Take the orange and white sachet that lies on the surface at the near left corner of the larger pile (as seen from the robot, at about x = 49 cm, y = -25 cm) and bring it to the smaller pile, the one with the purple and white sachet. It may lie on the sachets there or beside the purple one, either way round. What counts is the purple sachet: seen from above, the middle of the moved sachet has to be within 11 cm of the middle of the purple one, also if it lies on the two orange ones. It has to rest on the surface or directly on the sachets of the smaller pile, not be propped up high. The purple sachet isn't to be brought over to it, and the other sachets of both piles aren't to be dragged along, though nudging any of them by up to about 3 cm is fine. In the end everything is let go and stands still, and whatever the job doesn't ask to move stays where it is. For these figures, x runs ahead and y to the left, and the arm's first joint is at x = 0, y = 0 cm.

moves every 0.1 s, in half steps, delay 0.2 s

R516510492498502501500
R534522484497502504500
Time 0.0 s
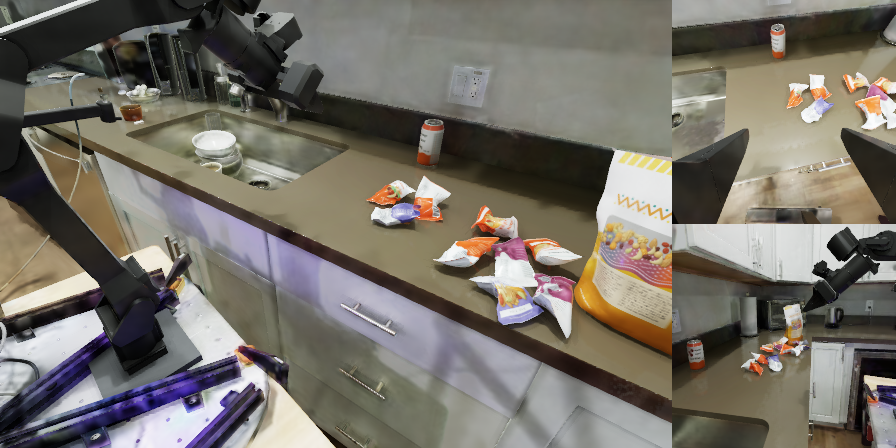C534 R489543402551566555571504429085

R556538474494504507500
R566542471494504507500
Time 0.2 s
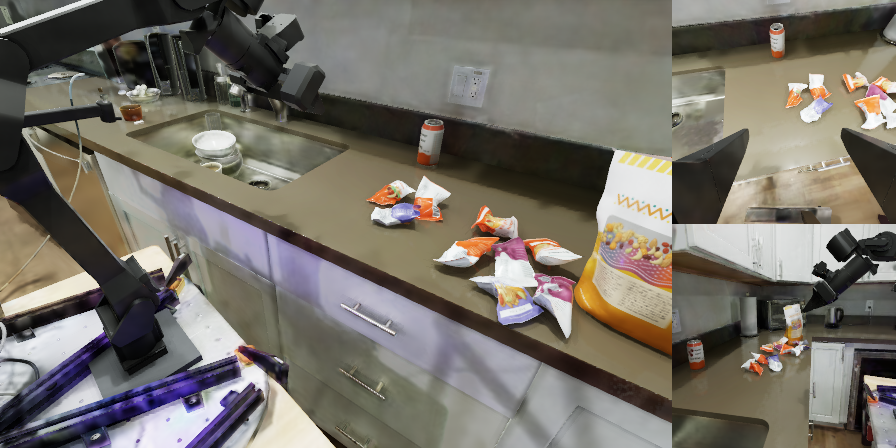C534 R491544401551566554570504429085

R581552465494506507494
R591558460493506508494
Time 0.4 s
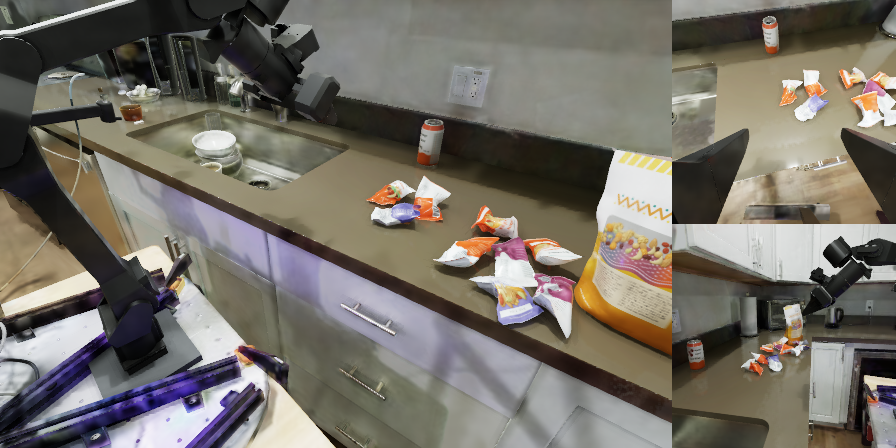C534 R497548398550569553569505428085

R596564455492506511500
R600562453492506511500
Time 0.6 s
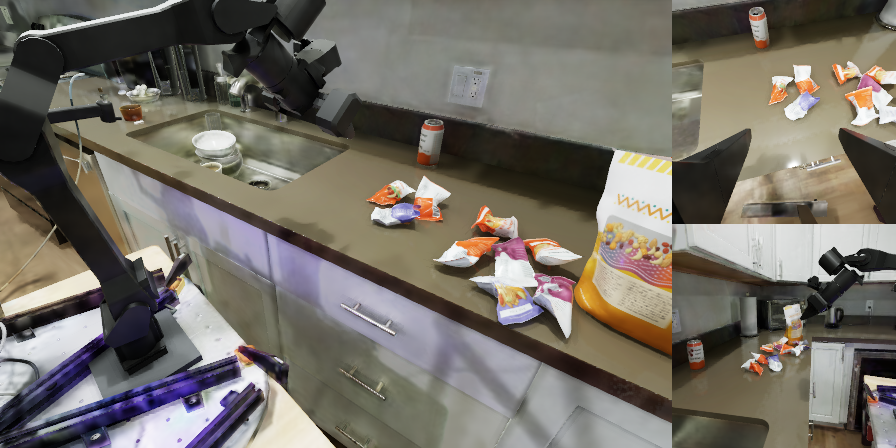C534 R505554395549571550567505426078

R600562453493506510500
R601562455493506508500
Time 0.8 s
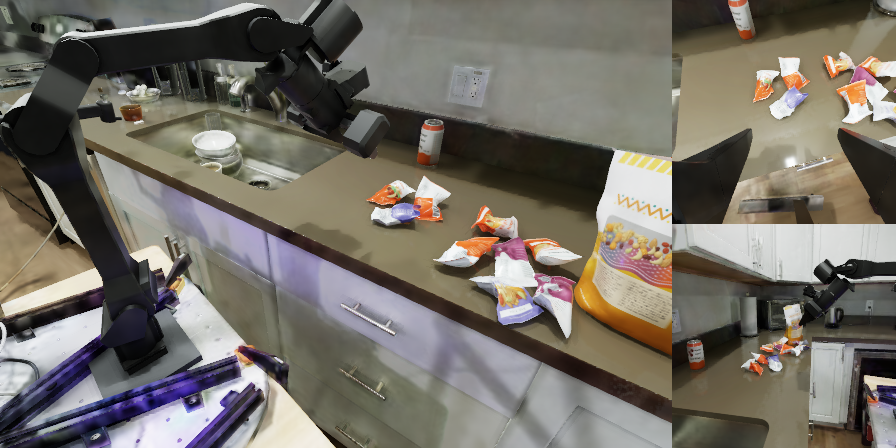C534 R515560390548574547566506425079

R596562455493508508495
R592560457491508509495
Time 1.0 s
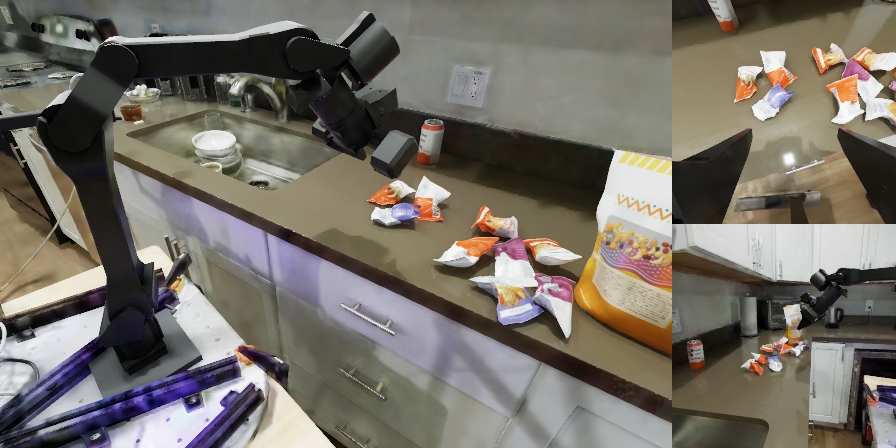C534 R524566385546577545564507423079

R585552460493506508500
R578548464494504507500
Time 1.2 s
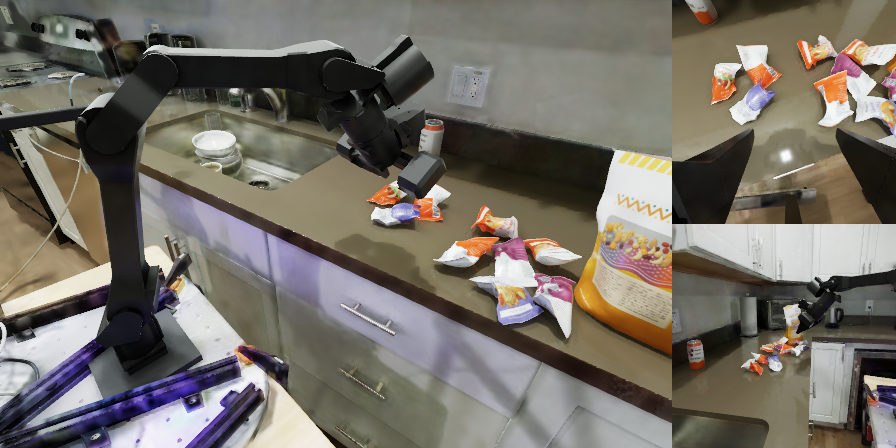C534 R534573381545579541561506421073

R569542468494504507500
R562538471494504507500
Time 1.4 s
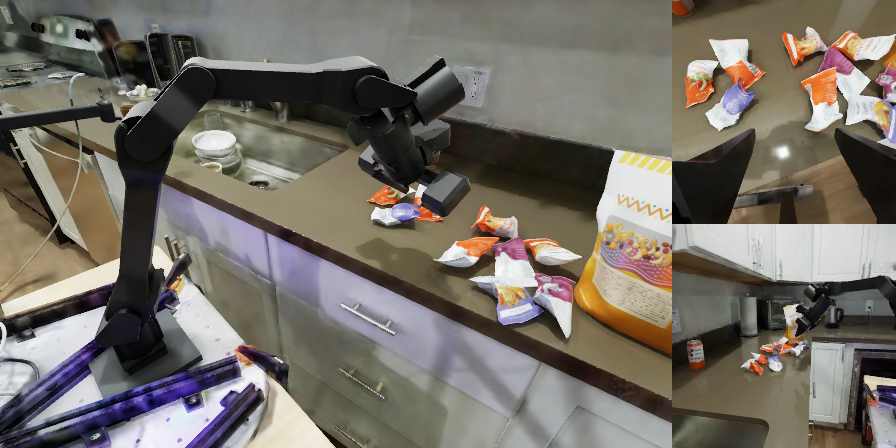C534 R542578378543581539560506420073

R552532478495504504495
R545528479497504504495
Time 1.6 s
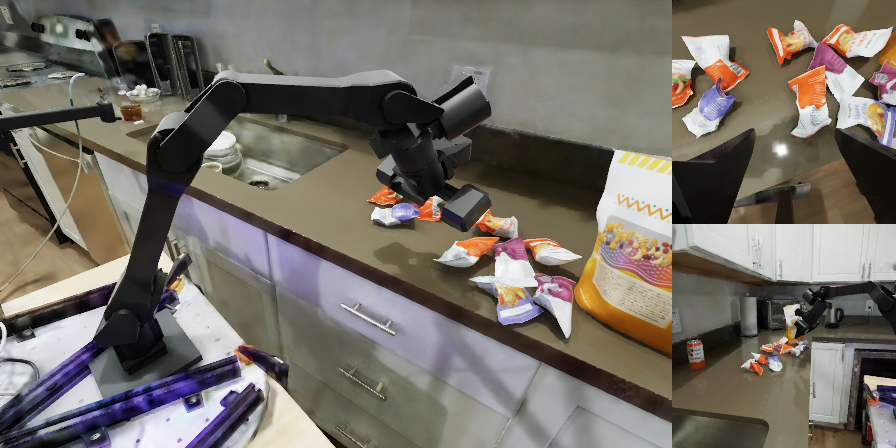C534 R549582374542583537559507419073

R525514486
R508504494
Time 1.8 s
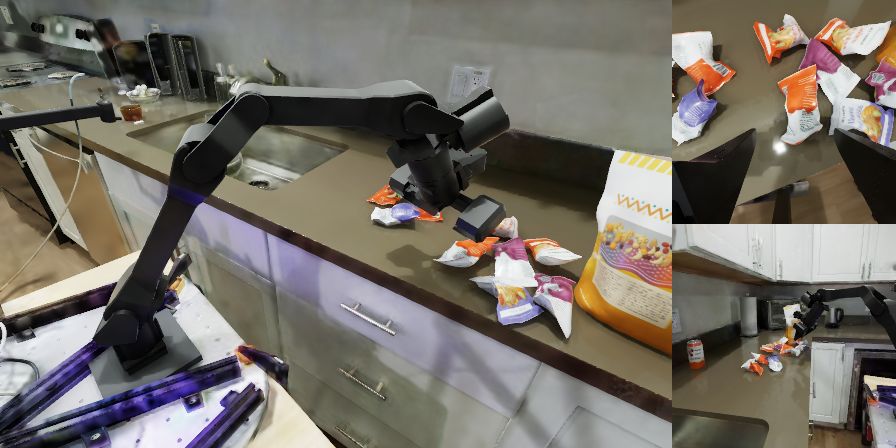C534 R553586373541584535558507418068

hold
hold
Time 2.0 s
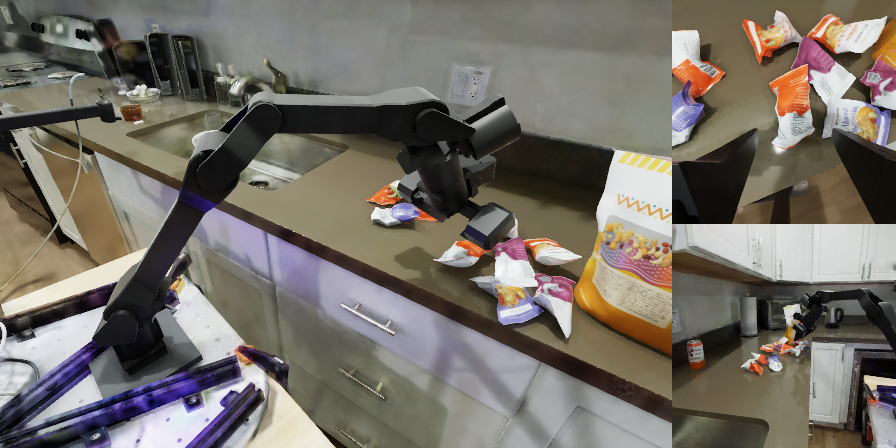C534 R555587371540585535557507418068

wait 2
R514520502500494500500
R527544505498490501500
R534558511498490501500
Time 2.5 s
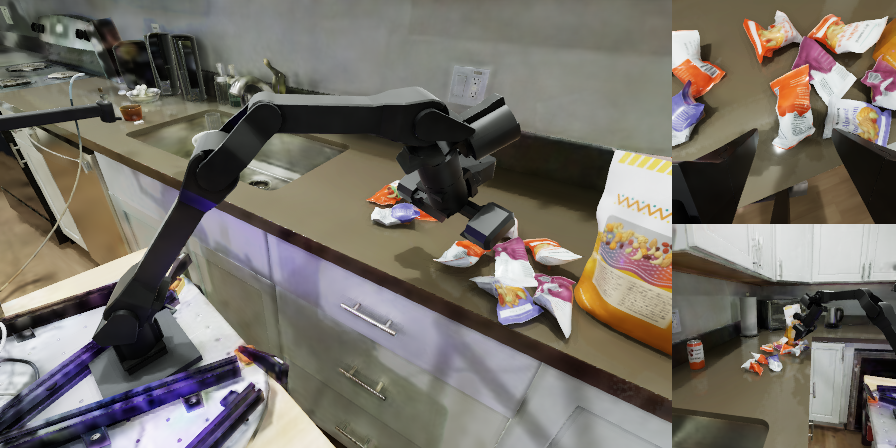C534 R556588371540585535557507418068

R534560517498492501500
R528552518
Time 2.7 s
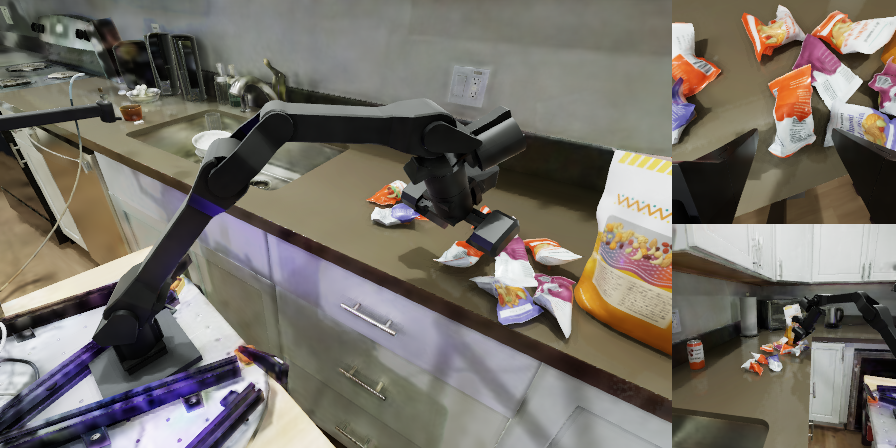C534 R559593372538585536560506420068

R524544518
R519534513
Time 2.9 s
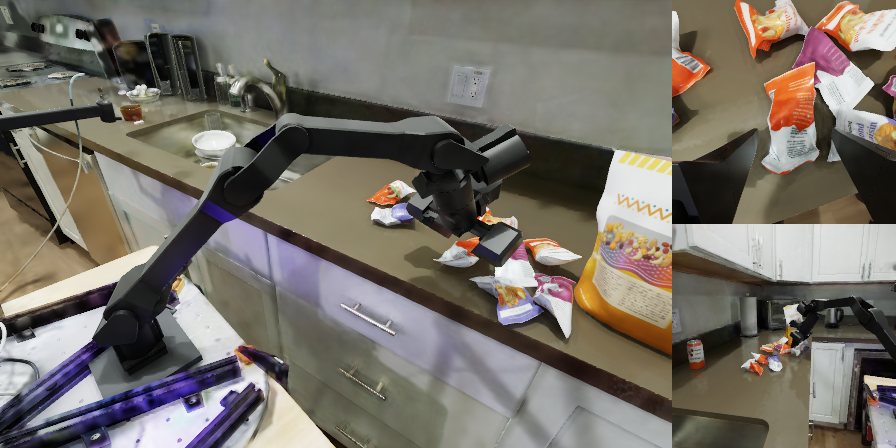C534 R562598374537585537562506422068

R516528510
R509514505500500500462
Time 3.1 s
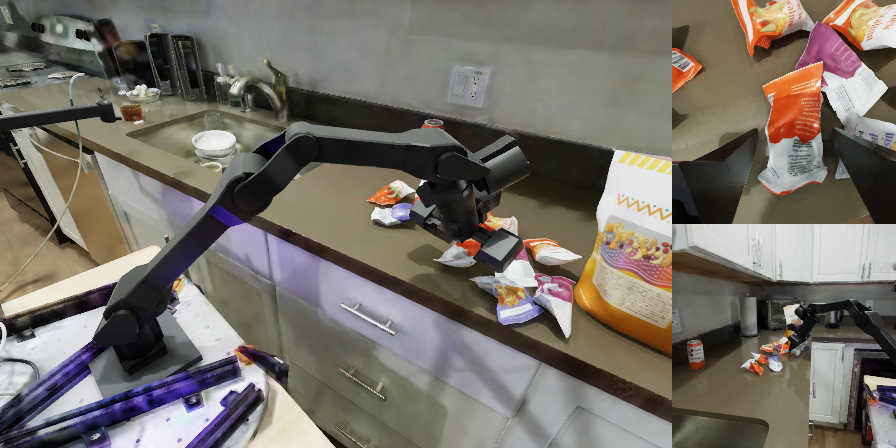C534 R564603375537585537563506422068

R504506503500500500462
R502500499501500497476
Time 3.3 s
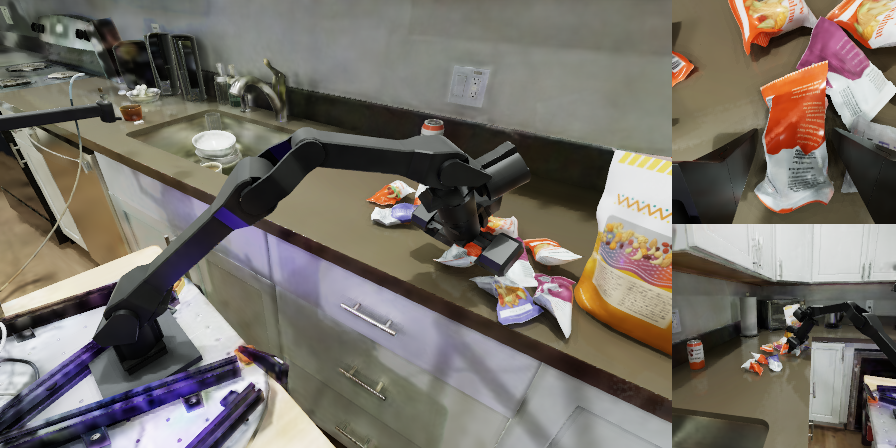C534 R565605376537585537563506422061

R499502498500500500492
R501500497500500500492
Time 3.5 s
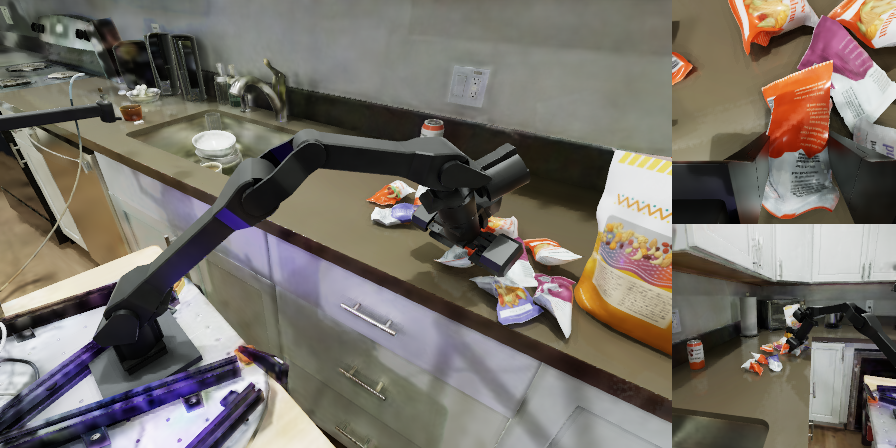C534 R565605377537585537563506423039

R502500499500500500492
hold
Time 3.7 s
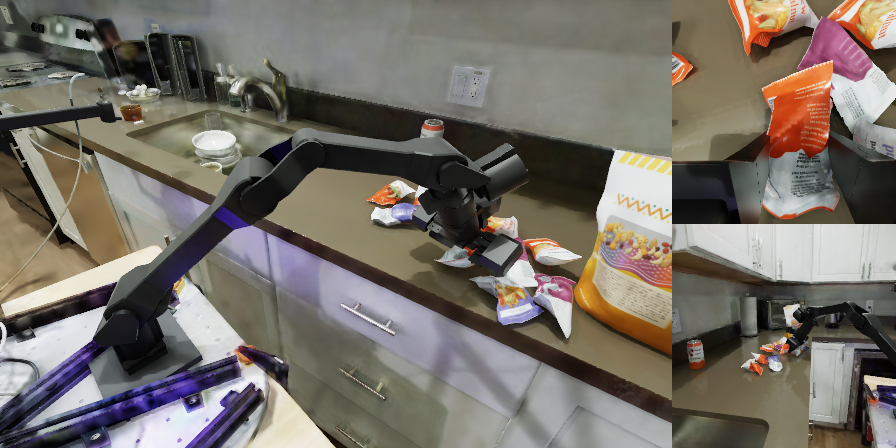C534 R565605377537585537563506423039

hold
hold
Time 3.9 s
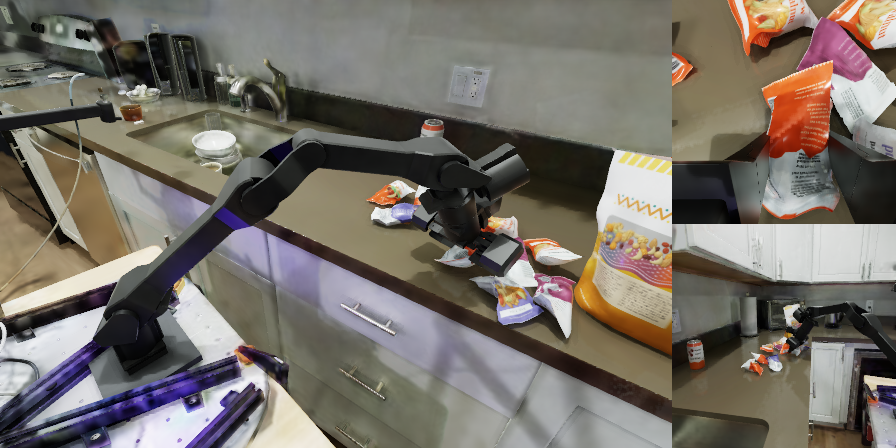C534 R565605377537585537563506423039

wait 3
R494482505
R488462508
R475442514500512500490
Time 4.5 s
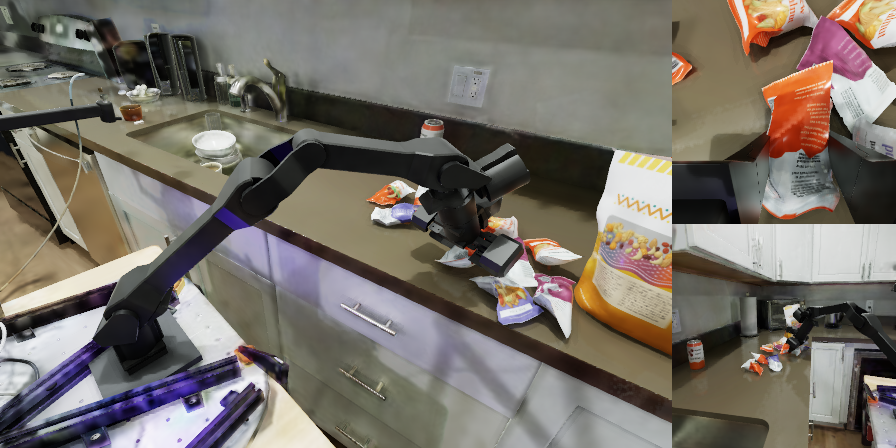C534 R565605376537585537563506422039

R466434518500526500490
R446450530500536500490
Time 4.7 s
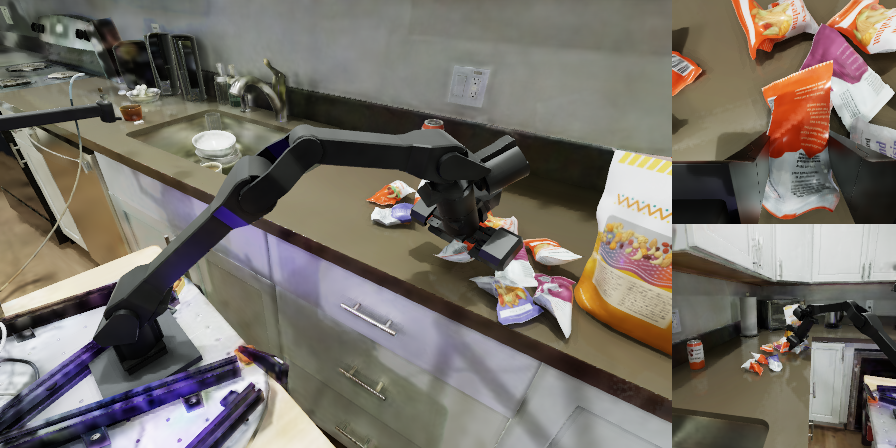C534 R564601377538585537562506422039

R433464536502538499490
R424484540500538500490
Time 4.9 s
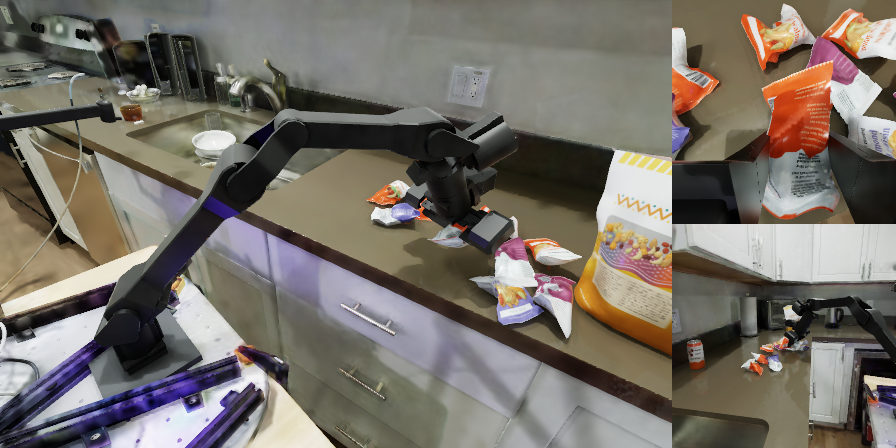C534 R560594379541585532554506416039

R422494541500540500490
R427504536500538500490
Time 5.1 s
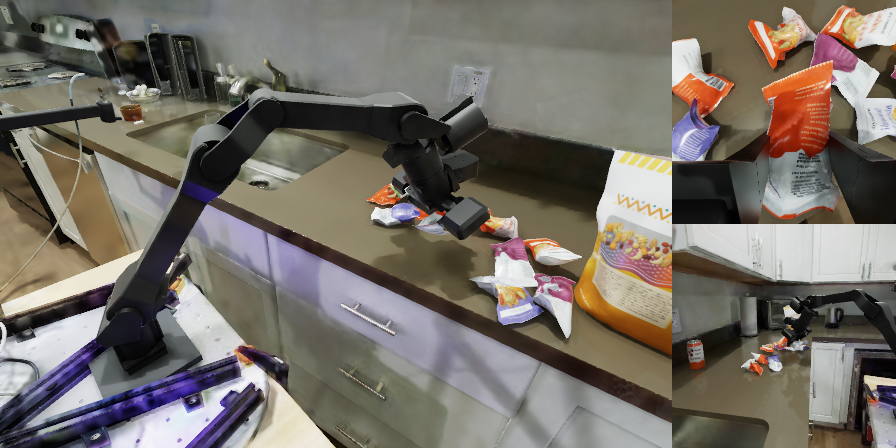C534 R552591384545585526543505410039

R430514535500536500490
R447526525500530500490
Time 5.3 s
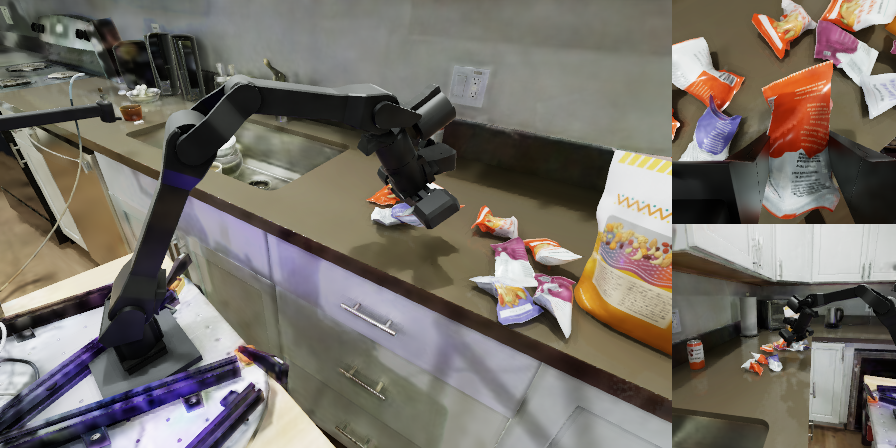C534 R544591388548585519530504405039

R462536518500526500490
R478538510500516500490
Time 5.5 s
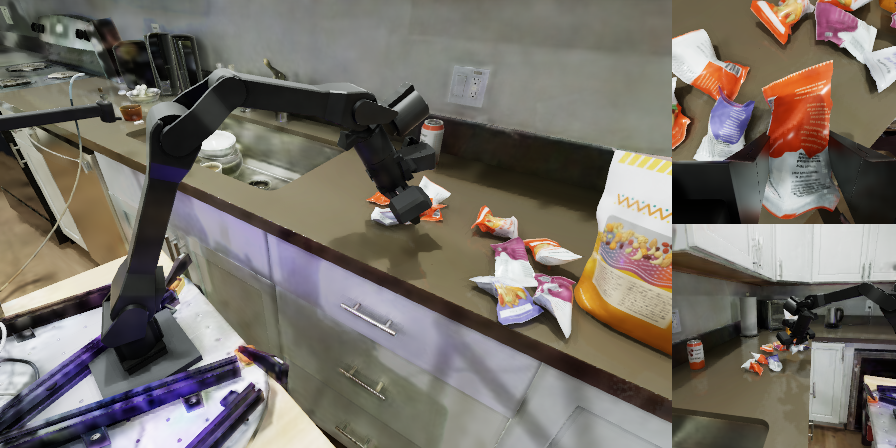C534 R538592391550585512519503402039

R487536506500510500490
R496520502
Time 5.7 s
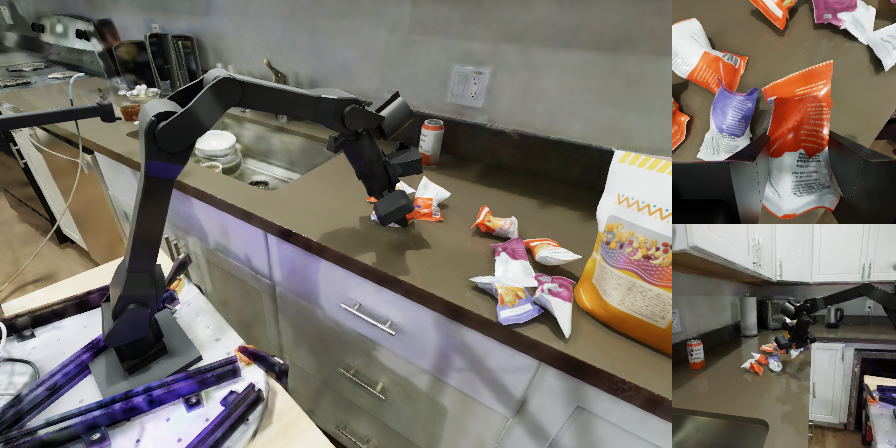C534 R534596393551585508511503401039

R498506501
hold
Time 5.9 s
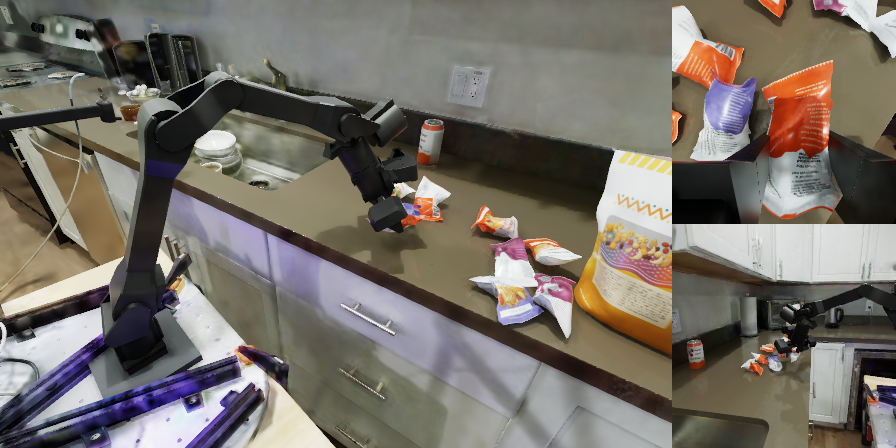C534 R533599393552585507508503400039

hold
hold
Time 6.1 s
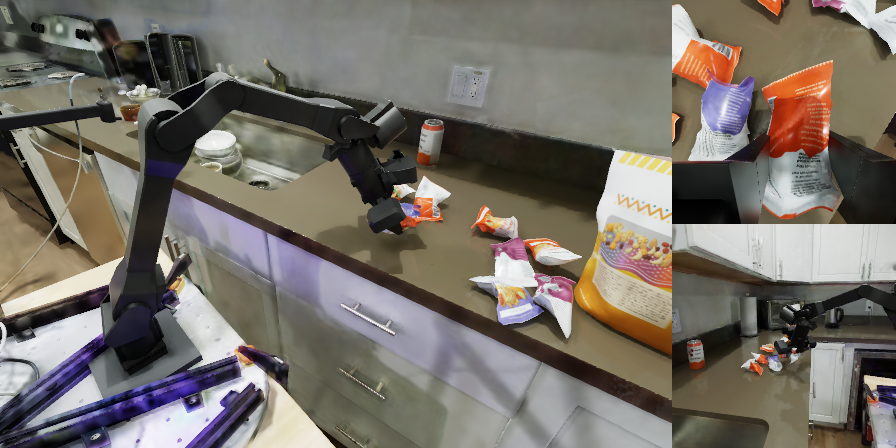C534 R533600393552585506507503400039

R498514501499498498490
R499528498
R499532498
R500526500
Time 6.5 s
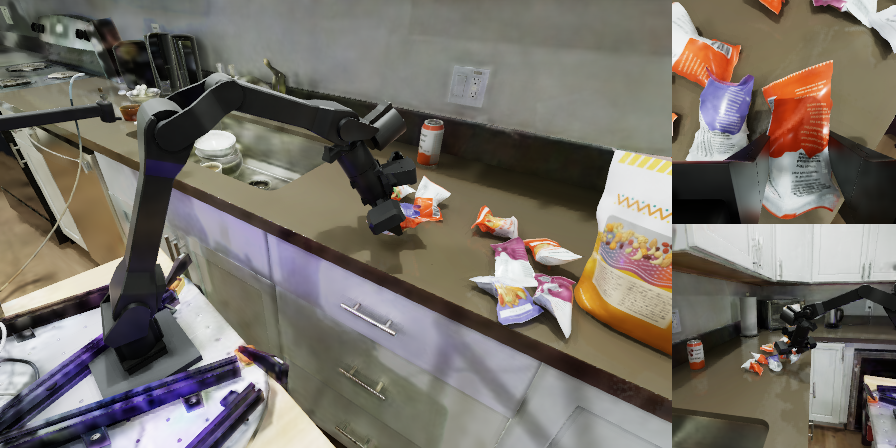C534 R533601393552585506508503400039

R499516498
R499506498
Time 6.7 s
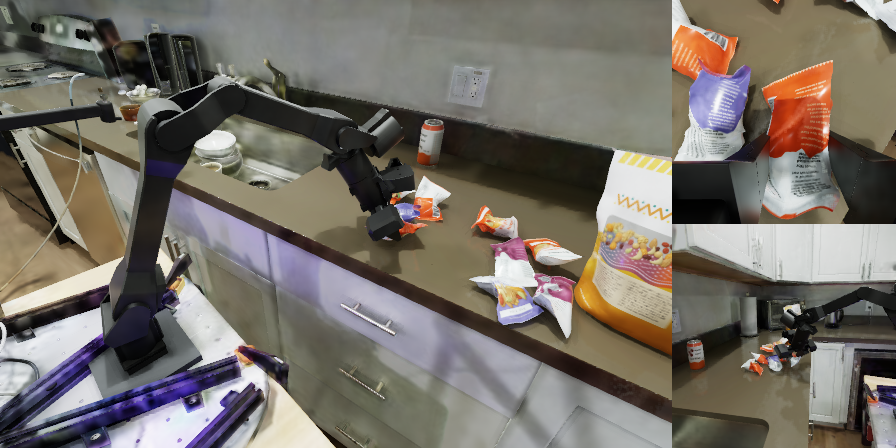C534 R533604393553585506508503400039

hold
hold
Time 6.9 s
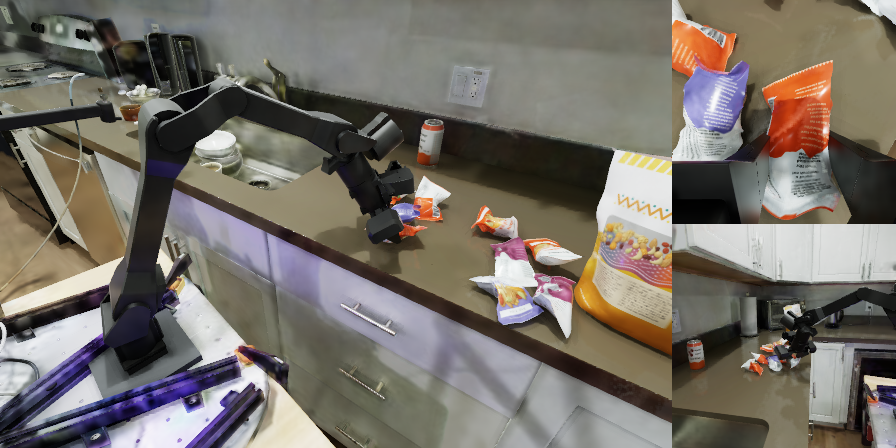C534 R533605393553585507508503400039

R498502501498500501522
R500502500498500501522
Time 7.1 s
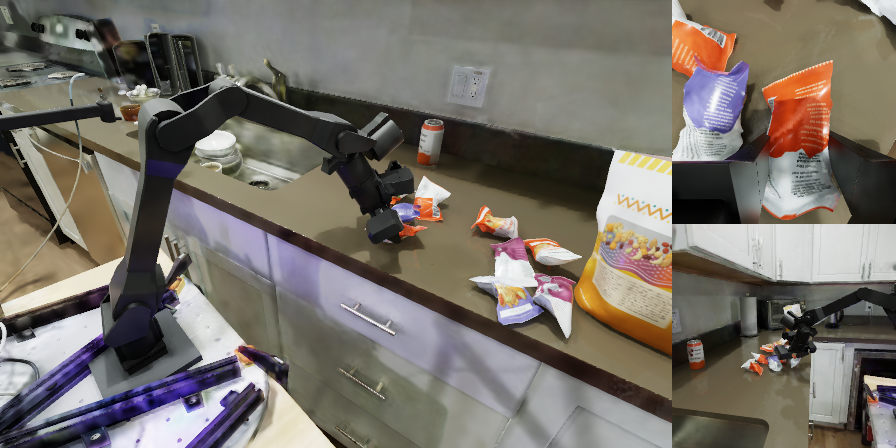C534 R533605393553585507508503400039

R502502499500500500517
hold
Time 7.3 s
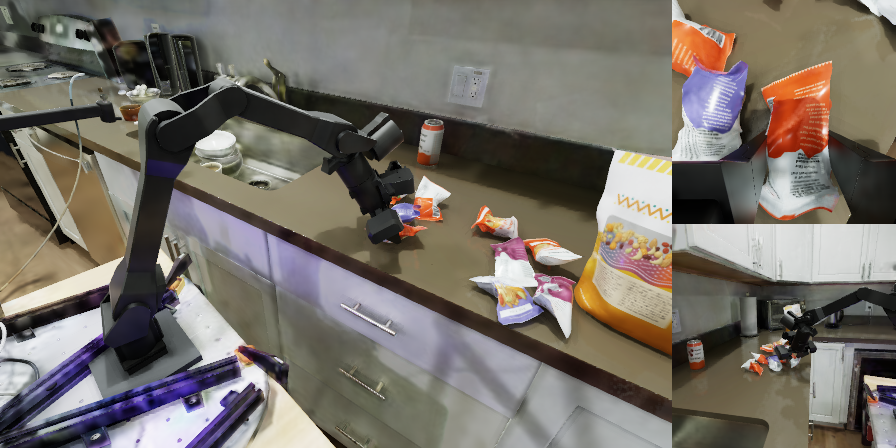C534 R533605393553585506508502400053

hold
hold
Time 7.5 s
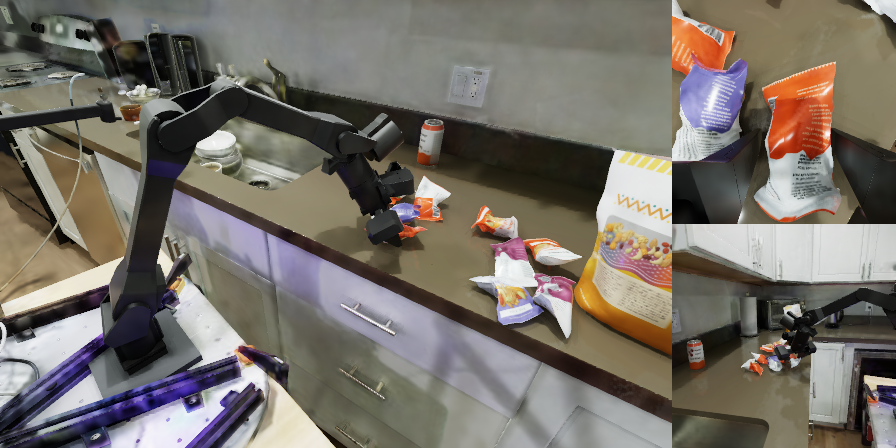C534 R533606393552585506508502400061

hold
hold
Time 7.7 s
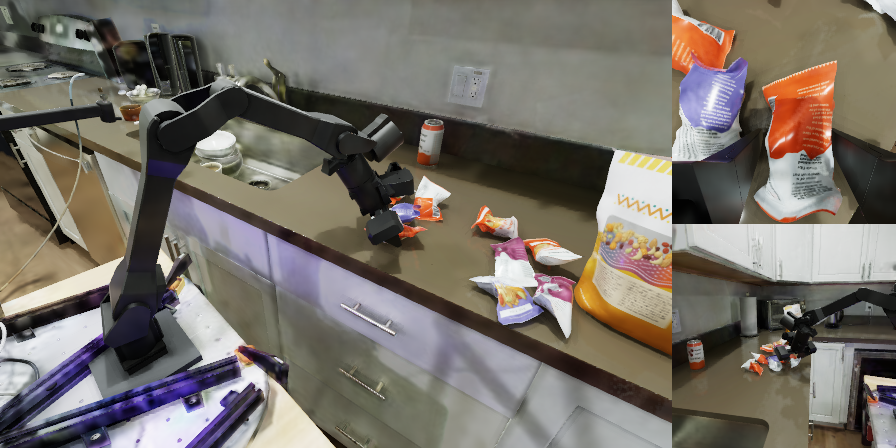C534 R533606393552585506508502400060

R492476502
R482456500
R475434498
R471428498
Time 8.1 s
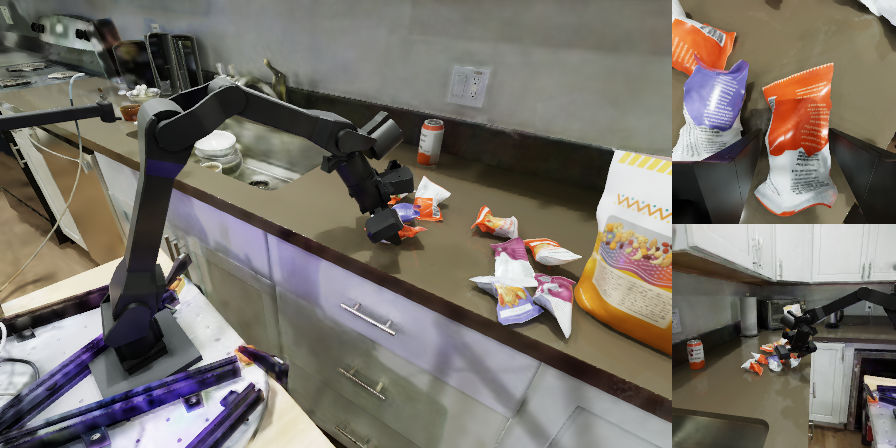C534 R532603393552585506508502400060

R472428497
R473434499
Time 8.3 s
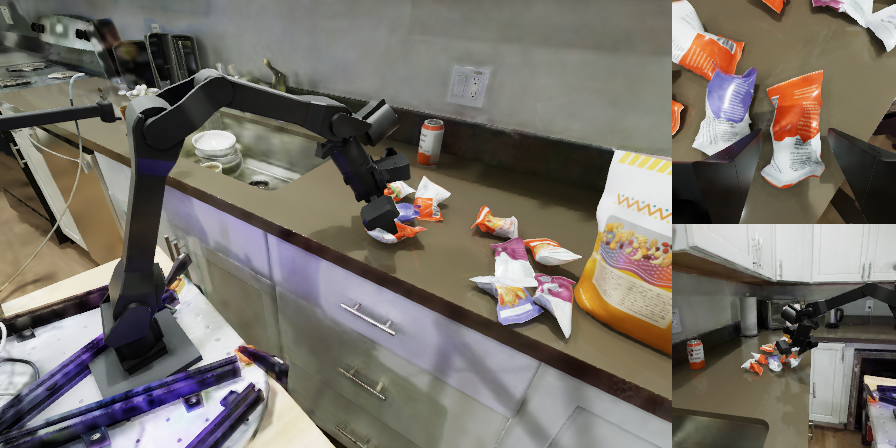C534 R530596393552585506509502400060

R487460500
R496486500
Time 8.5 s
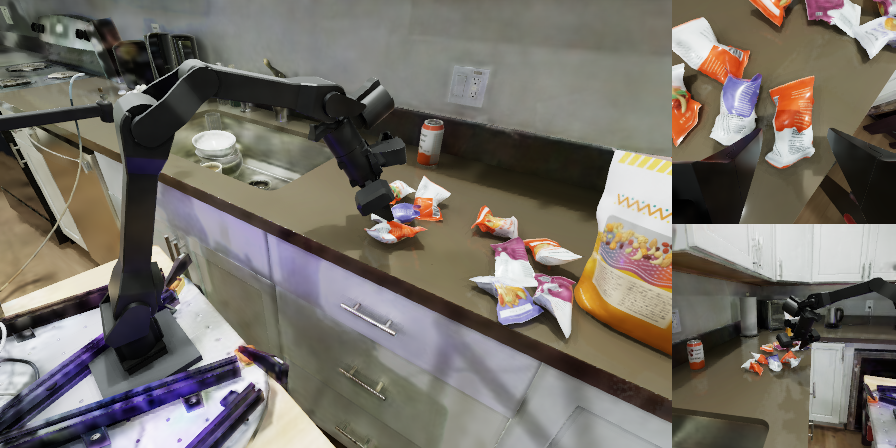C534 R527589393553585506509502400060

hold
hold
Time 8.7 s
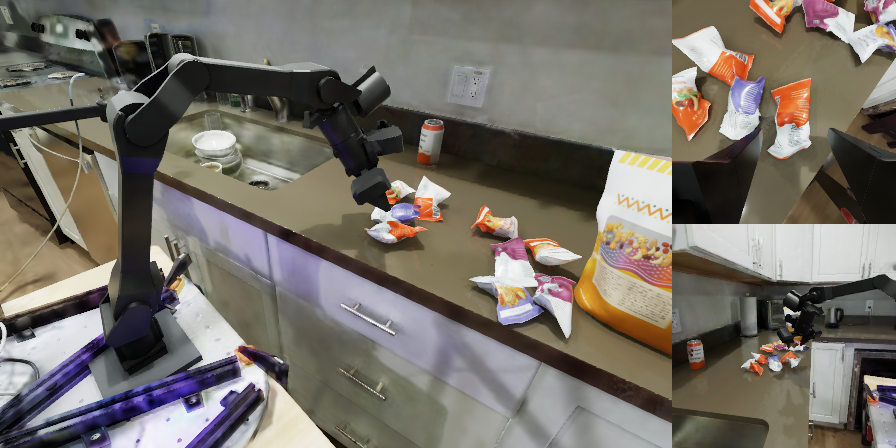C534 R526585393553585506509502400060

hold
hold
